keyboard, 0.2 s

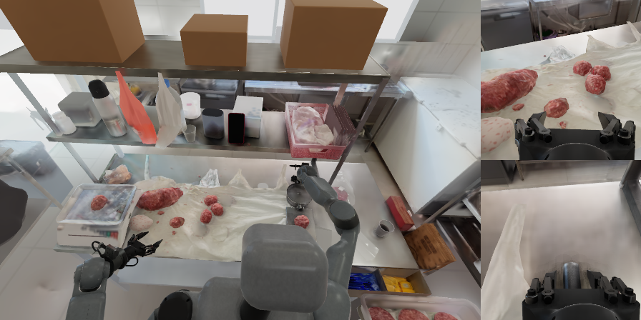R 390 1128 909, 7 85 53, 99 0 -12, 50. L -385 953 436, 36 56 74, 90 1 -44, 83. Camera 1145, 1 72 70, 100 -1 0

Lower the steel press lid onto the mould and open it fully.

R> f2
